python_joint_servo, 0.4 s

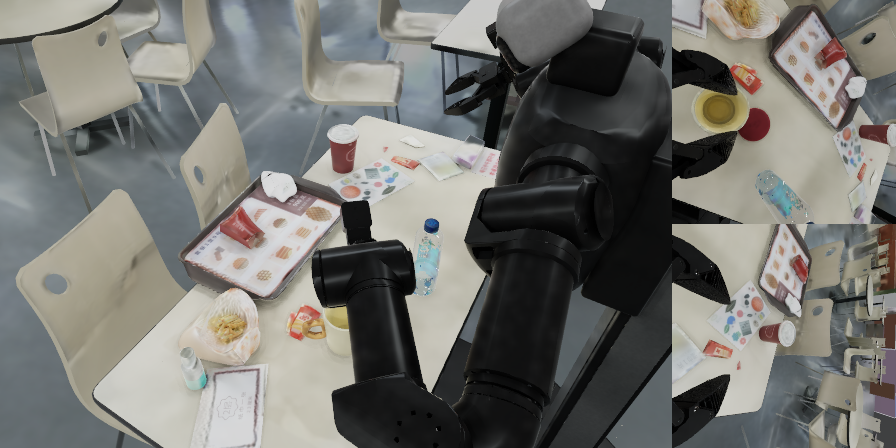R joints 4 -7 -48 -130 32 47 93, 374 -453 233, 76 29 -58, 36 -93 1, 92. L joints 27 74 11 -150 71 56 8, 293 175 168, 38 -45 -81, -77 -64 0, 50. Camera -26 755 967, 38 -62 -69, -86 -52 0
right.servo_j([0.063, -0.122, -0.836, -2.262, 0.555, 0.815, 1.616])
right.gripper.move(0.092)
left.servo_j([0.473, 1.283, 0.197, -2.619, 1.241, 0.985, 0.143])
left.gripper.move(0.050)

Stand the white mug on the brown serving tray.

left.servo_j([0.995, 1.139, 0.566, -2.736, 0.858, 0.949, -0.167])
left.gripper.move(0.045)
